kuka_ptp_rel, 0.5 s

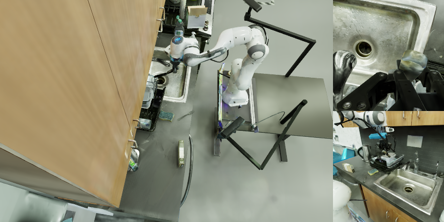R joints 8 -15 -5 -122 -6 110 2, 487 0 417, 2 -8 -100, -4 100 -8, 27. Camera 508 1063 1856, 1 -45 -89, -100 -4 1

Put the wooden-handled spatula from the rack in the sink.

PTP_REL {A1 -1.32, A2 3.71, A3 -1.61, A4 -6.51, A5 -1.51, A6 10.55, A7 -0.97}
GRIP(0.0)
